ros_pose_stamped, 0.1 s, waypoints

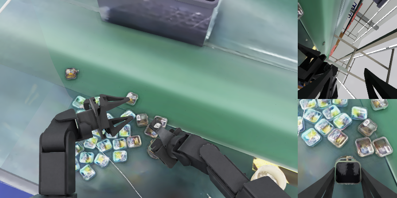R 502 139 44, 17 59 -79, 96 -28 0, 42. L 511 241 189, 69 -72 -7, 43 33 84, 56. Camera 108 7 1054, 46 19 -87, 39 -92 0
right_pose: {position: {x: 0.5016, y: 0.1393, z: 0.0443}, orientation: {x: -0.755, y: -0.569, z: -0.262, w: 0.195}}
right_gripper: {position: 0.0424}
left_pose: {position: {x: 0.5112, y: 0.2406, z: 0.1889}, orientation: {x: 0.576, y: 0.453, z: 0.070, w: 0.677}}
left_gripper: {position: 0.0564}

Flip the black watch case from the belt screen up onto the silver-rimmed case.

right_pose: {position: {x: 0.5016, y: 0.1386, z: 0.0410}, orientation: {x: -0.756, y: -0.568, z: -0.260, w: 0.196}}
right_gripper: {position: 0.0339}
left_pose: {position: {x: 0.5112, y: 0.2398, z: 0.1888}, orientation: {x: 0.575, y: 0.452, z: 0.067, w: 0.679}}
left_gripper: {position: 0.0574}
